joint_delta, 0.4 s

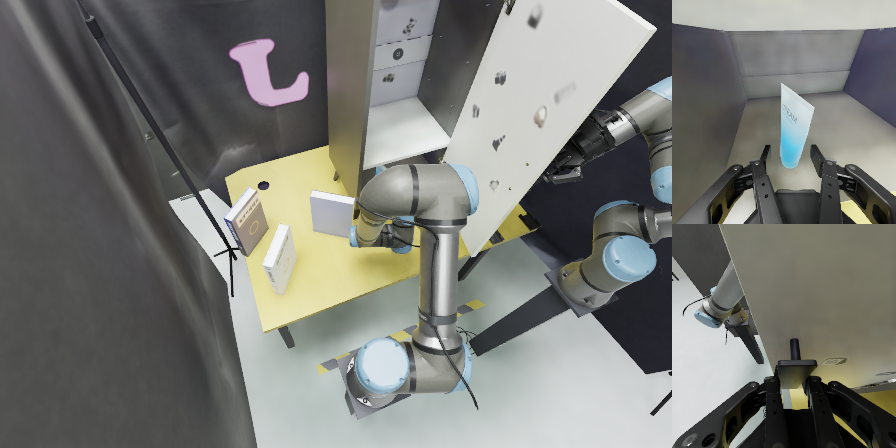R joints -46 -48 -130 -55 114 -28, 259 -165 522, 13 69 -71, 98 -18 1, 31. L joints -110 -139 -115 43 100 -5, 635 56 176, 86 -14 -49, -17 -99 0, 62. Camera -84 528 1173, 50 -20 -84, -36 -93 0

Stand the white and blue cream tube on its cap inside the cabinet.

R500500500500500500469 L537616358520404560501
